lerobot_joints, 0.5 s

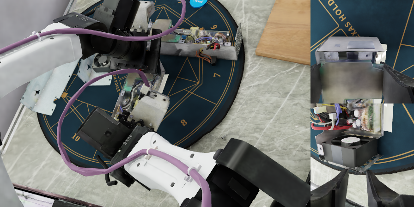R joints 64 107 69 -14 15 76, 214 118 63, 49 43 -76, -13 -83 -55, 22. L joints -25 118 91 -37 -9 -16, 429 122 53, 45 -5 -89, -12 -99 -1, 68. Camera 5 -206 701, 42 36 -83, 19 -93 -31
{"right_j1.pos": 64.2, "right_j2.pos": 107.4, "right_j3.pos": 69.0, "right_j4.pos": -13.9, "right_j5.pos": 14.7, "right_j6.pos": 75.8, "right_grip.pos": 25, "left_j1.pos": -25.1, "left_j2.pos": 118.1, "left_j3.pos": 90.8, "left_j4.pos": -37.0, "left_j5.pos": -9.2, "left_j6.pos": -16.0, "left_grip.pos": 78}

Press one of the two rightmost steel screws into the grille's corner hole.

{"right_j1.pos": 67.8, "right_j2.pos": 105.6, "right_j3.pos": 67.0, "right_j4.pos": -15.2, "right_j5.pos": 15.7, "right_j6.pos": 78.8, "right_grip.pos": 25, "left_j1.pos": -25.1, "left_j2.pos": 118.1, "left_j3.pos": 90.8, "left_j4.pos": -37.0, "left_j5.pos": -9.2, "left_j6.pos": -16.0, "left_grip.pos": 63}
